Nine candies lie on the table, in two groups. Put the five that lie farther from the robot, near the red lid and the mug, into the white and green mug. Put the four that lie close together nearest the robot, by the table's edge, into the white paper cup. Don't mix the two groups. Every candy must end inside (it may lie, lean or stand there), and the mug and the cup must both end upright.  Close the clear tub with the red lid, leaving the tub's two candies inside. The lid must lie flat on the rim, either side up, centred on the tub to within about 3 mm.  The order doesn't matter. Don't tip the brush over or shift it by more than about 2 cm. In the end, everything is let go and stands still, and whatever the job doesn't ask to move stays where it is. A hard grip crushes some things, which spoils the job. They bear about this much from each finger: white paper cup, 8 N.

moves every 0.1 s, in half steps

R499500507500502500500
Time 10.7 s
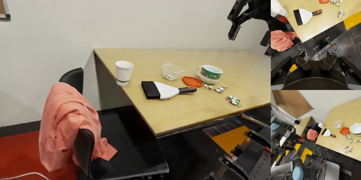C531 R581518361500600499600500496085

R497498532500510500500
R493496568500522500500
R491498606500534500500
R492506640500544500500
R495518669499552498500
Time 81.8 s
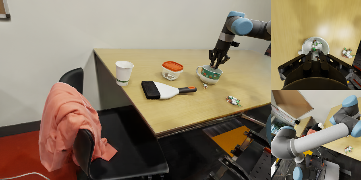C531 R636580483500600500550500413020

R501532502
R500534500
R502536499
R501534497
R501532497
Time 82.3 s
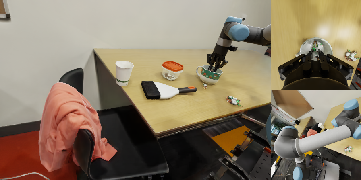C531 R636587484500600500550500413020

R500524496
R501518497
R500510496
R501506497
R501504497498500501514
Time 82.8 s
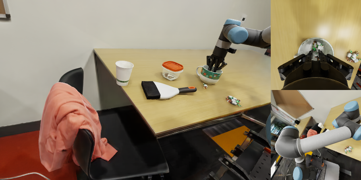C531 R636589483500600500550500413020

R499502498498500501509
R499502498500500500509
hold
R500488500500498500500
R500474500
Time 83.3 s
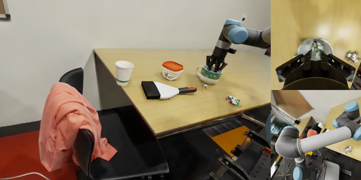C531 R636589483500600500550500414029

R500464500500496500500
R501460502502496499500
R499458503502492499500
R500458504502490499500
R499458503500488500500
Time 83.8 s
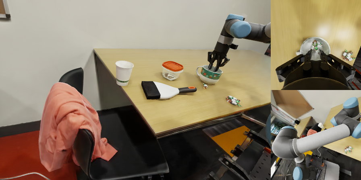C531 R636583483500600499555499416029

R499456503502488499500
R499462503503490501500
R500470504503492501500
R499482503
R501486502
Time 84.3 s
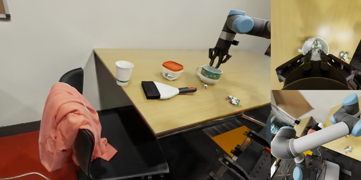C531 R636578483500600499560500420029

R501490502
R501490502
R500490500
R500490500
R500494500
hold
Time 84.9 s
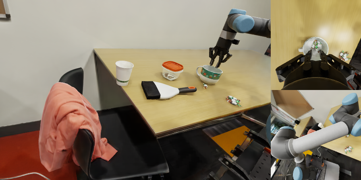C531 R636577483500600500560500420029

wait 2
R490500487500496500500
R468500452500484500500
R441502405500470500500
R425504372500462500500
R429504372500462500500
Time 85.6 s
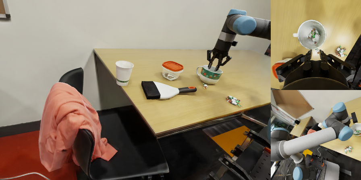C531 R626577466500600500573500432029

R449504407500474500500
R474502455500486500500
R491502489
hold
hold
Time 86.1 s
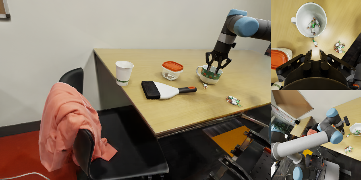C531 R621577457500600500579500439029

hold
R502512503500488500500
R505522509500476500500
R509530511500466500500
R509532511500466500500
R509534511500466500500
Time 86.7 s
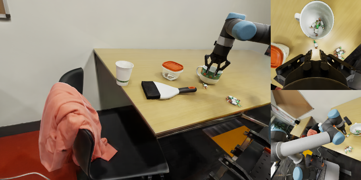C531 R622581459500600500589500454029

R508536509499466498500
R508536509499466498500
R508536507500466500500
R506536506500474500500
R505538504498480501500
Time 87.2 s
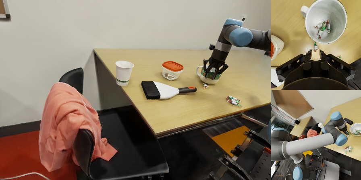C531 R623589461500600501598500480029

R504540502498486501500
R504538502498486501500
R504538502500492500500
R503538501
R503540501
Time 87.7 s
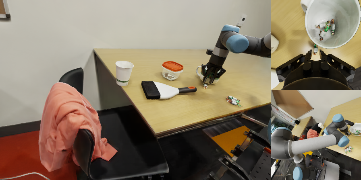C531 R624595461500600501599500487029

R502540499
R501540497
R502530496
R502524496
R501514497
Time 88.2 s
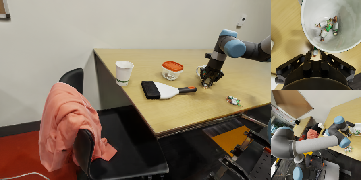C531 R624601462500600501599500487029

R500512496
R500508496
R501508497
R501506497498500501470
R501506497498500501470
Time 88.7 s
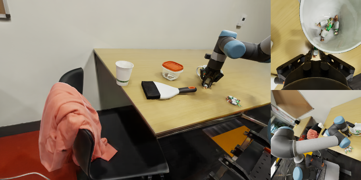C531 R624602461500600500599500487022

R501504497500500500473
R502500499500500500483
R502500499500500500483
R501500497497500499483
R499494498
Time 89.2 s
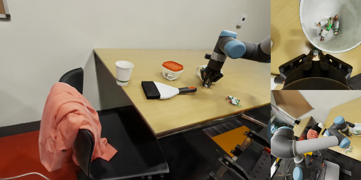C531 R624602461500600500599500487017

R495488499
R496476500
R497468502
R499462503
R499462503
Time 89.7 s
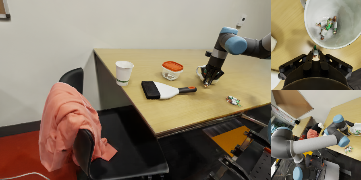C531 R623597461500600499599500487017

R500460504
R500458504
R500458504
R500458504
R500460504
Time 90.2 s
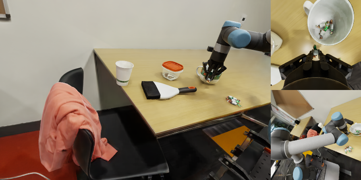C531 R623590460500600499599500487017

R500460504
R500460504
R500458504
R500458504
R500458504
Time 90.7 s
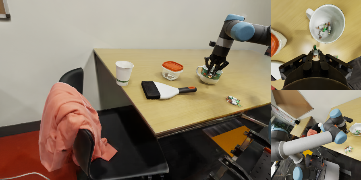C531 R623582461500600499599500487017

R500458504
R500460504
R499468503
R499478503
R501486502
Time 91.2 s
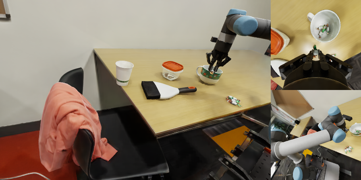C531 R623577461500600499599500487017

R500490504
R500492504
R499492503
R501494502
R501496502
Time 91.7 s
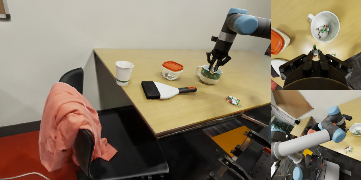C531 R623576461500600499599500487017

hold
hold
R506498510
R512500521
R517502530
R519504529
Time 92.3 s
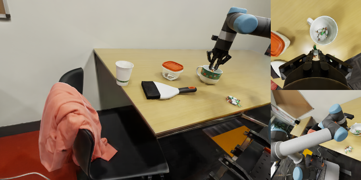C531 R625575465500600500599500487017

R518506527
R518508527
R518510527
R519510529
R518512527
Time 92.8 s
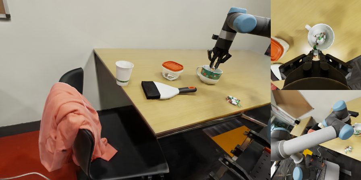C531 R629575471500600500599500487017

R518514527
R519516526
R519516526
R518518527
R517522525
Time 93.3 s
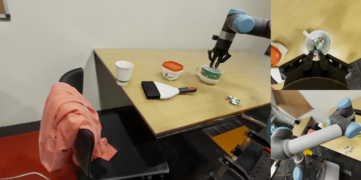C531 R632577477500600500599500487017

R517524525
R517522522
R514528520
R511534515
R509538511
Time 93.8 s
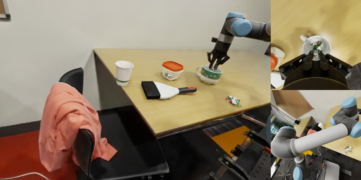C531 R635582482500600500599500487017

R510536510
R508536507
R504540502
R502538499
R502532499
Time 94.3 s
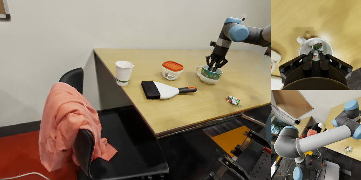C531 R636588484500600500599500487017

R501524497
R502518496
R502512496
R501512497498500501514
R500512496498500501509
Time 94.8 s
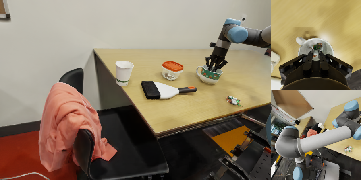C531 R636589484500600500599500487021

R500510496498500501509
R501506497
R502492499
R500478500
R500466500
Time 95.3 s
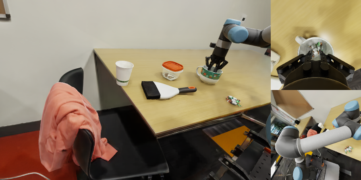C531 R636589483500600499599500487026

R499462503
R499460503
R500456504
R499456503
R500454504
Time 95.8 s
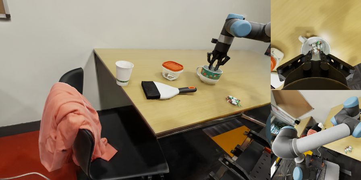C531 R636582483500600499599500487026

R499456503
R500454504
R499454503
R500454504
R499464503
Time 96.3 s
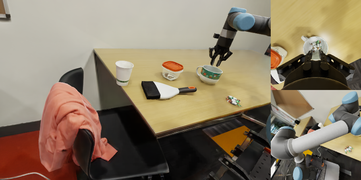C531 R636575483500600499599500487026

R500474504
R499482503
R499486503
R499488503
R499490503
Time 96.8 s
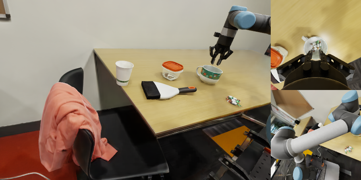C531 R636573483500600499599500487026

R499490503
R500492500
R500494500
hold
hold
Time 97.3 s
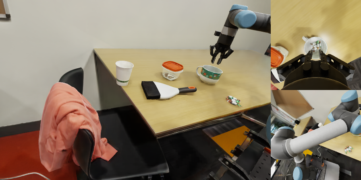C531 R636572483500600499599500487026

hold
R502502496
R514506485503494501500
R532510468504488502500
R549516449506482506500
R558520432504478507500
R563526413507474508500
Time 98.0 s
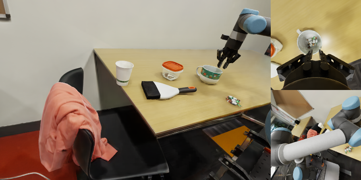C531 R645575473496600503600504499026

R564528399508468507500
R563532384513466506500
R555530374513464506500
R546532366515466505500
R534530366515464503500
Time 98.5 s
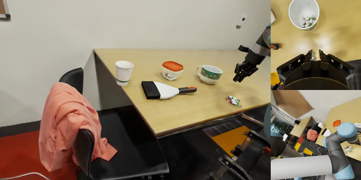C531 R657582446490599511596507527026

R520528366517466502500
R511524374516468500500
R502522382513470499500
R496520396512474498500
R490516414511478499500
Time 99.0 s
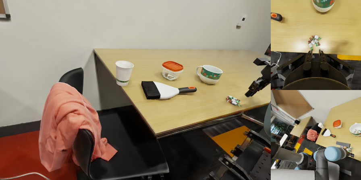C531 R659586421487597518588503548026

R489514437509484500500
R492508461506490499500
R496506481
R499502494
hold
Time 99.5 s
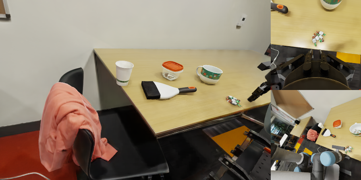C531 R658588413486597522584500554026

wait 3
R493506508510492510495
R488510516521484520495
R485514522529478527500
R484516521529478527500
R483520519528478525500
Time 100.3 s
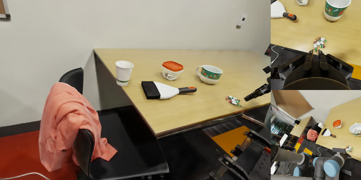C531 R655590417467588536576502565021

R485520518528478525500
R487524514529478527500
R489524513529478527500
R493526508520484519500
R496522505510492510500
